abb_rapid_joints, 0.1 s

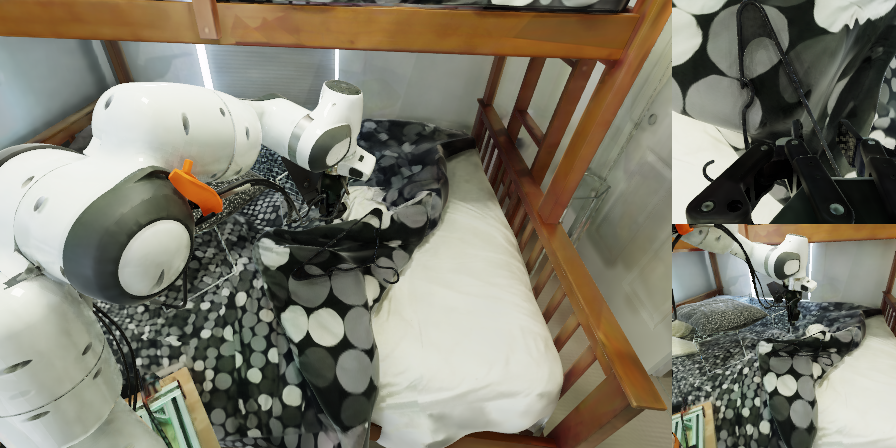R joints 21 6 4 -108 9 119 29, 538 288 338, -2 18 -98, 16 97 17, 35. Camera 162 -302 906, 43 63 -65, 82 -57 0
MoveAbsJ [21.1,6.4,4.0,-108.3,9.2,119.1,29.2], vmax, fine, tool0;
g_MoveTo 34.5;

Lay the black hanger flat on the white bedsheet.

MoveAbsJ [22.3,5.2,5.3,-115.1,4.7,131.8,19.3], vmax, fine, tool0;
g_MoveTo 35.2;
